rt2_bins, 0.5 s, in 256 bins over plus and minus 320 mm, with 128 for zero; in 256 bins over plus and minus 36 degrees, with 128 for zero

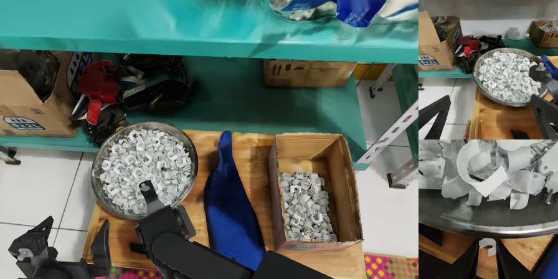R 458 96 22, 11 8 -99, 52 -85 -1, 21. L 437 238 165, 93 2 -38, 2 -100 -1, 99. Camera 340 -21 711, 46 6 -89, 8 -100 -3

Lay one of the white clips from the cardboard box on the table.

0 128 128 127 128 129 127 172 128 128 128 128 128 128 2
